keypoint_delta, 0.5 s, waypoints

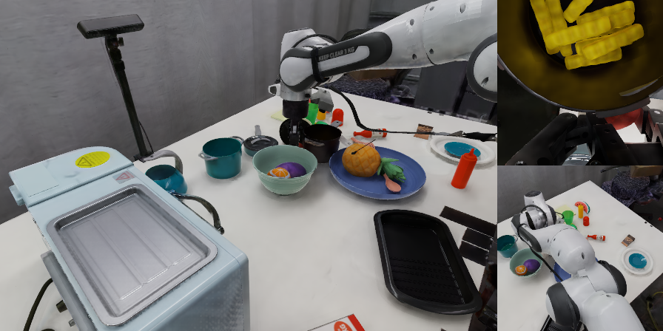R 127 483 835, 1 100 -9, -14 -9 -99, 35. Camera 512, -1 54 84, 100 3 0

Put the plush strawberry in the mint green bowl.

R488407490495496467505503535
